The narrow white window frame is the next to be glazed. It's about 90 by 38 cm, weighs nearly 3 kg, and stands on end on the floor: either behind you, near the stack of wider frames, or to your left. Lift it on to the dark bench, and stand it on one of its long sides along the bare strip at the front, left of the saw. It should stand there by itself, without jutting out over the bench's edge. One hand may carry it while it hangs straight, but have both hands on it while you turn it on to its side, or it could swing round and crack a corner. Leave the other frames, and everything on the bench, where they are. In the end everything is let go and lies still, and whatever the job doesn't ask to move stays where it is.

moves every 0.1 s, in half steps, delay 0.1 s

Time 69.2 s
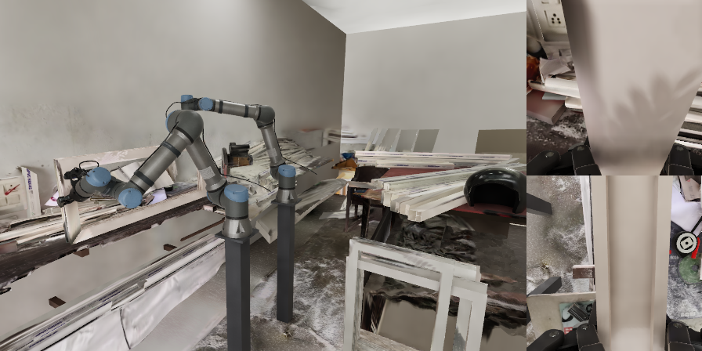C512 R380560726499600500414500551047 L281602568425549544551499586051

R500506500 L501508502
R499506498 L501508502
L500506500
R499502498 L500506500
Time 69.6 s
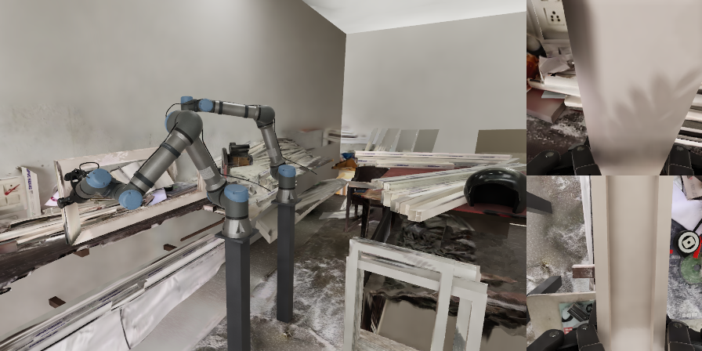C512 R380562727500600500414500551047 L281603568425549544551500586051

L500506500
R500502497 L500504500
R500500497 L501506502
R499500498 L501506502
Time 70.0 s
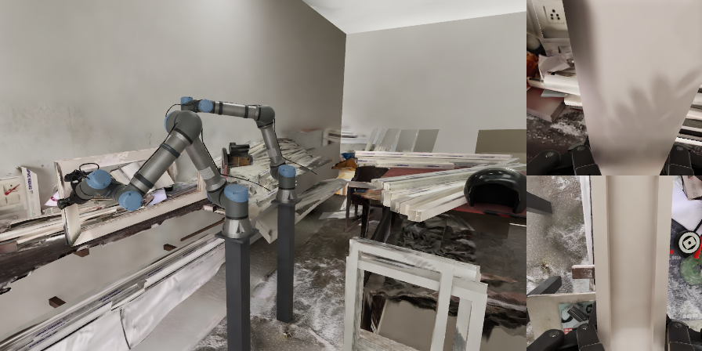C512 R380563727500600500414500551047 L281604568425549544551500586051

R499500498 L501506502
hold
R499500498 L498504501
R499498498 L498504501
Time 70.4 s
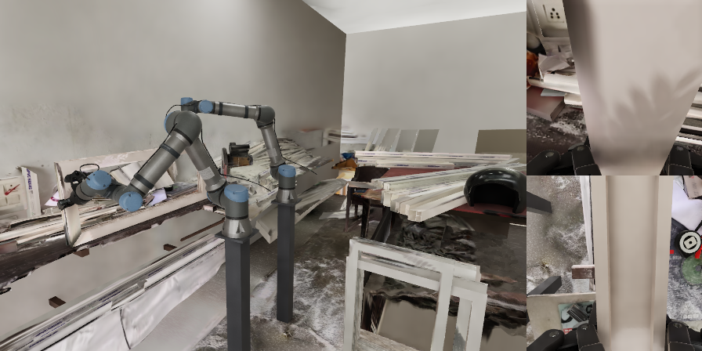C512 R380564727500600500414500551047 L281605568425549544550500586051

R500500497 L498506501
hold
R502500499 L501504502
R500498500 L501504502
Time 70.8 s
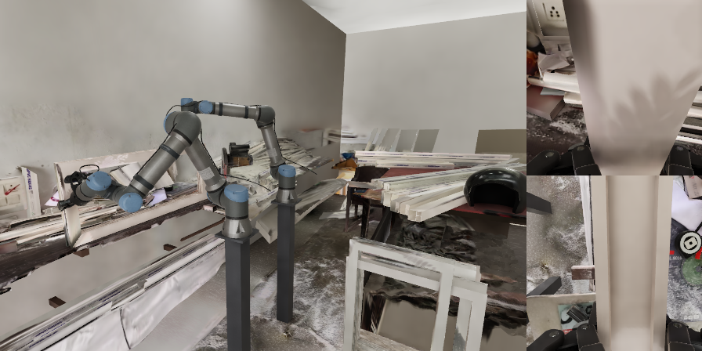C512 R380565727500600500414500551047 L281605568425549544550499586051

R499500498 L501506502
L498504501
hold
hold
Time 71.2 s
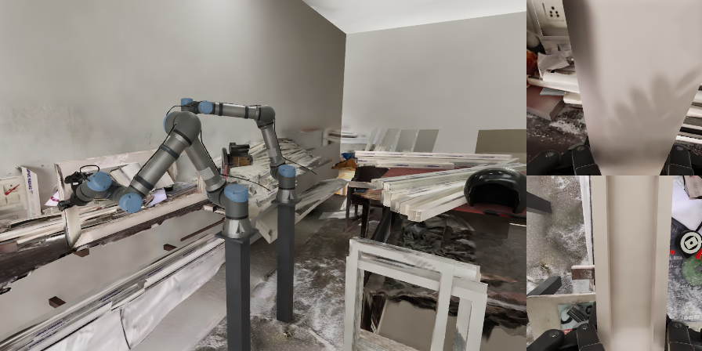C512 R380565727500600500414500551047 L281606568425549544551500586051

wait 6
R499500498
R499502498
R499504498
R500500500
hold
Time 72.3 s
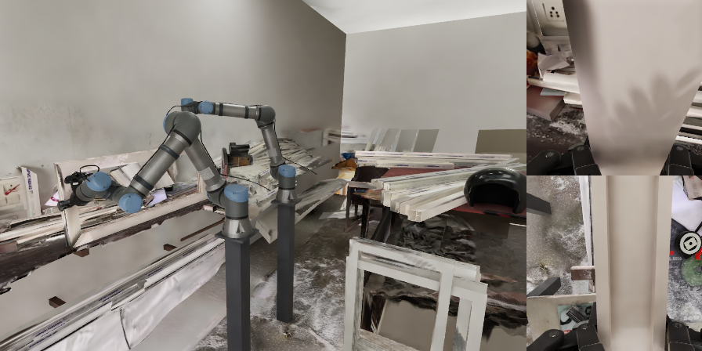C512 R380565727499600500414499551047 L281606568425549544551500586051

hold
hold
R500500500500500500540 L501502502502500499537
R500500500500500500540 L501502502502500499537
R500500500500500500540 L501504502502500499537
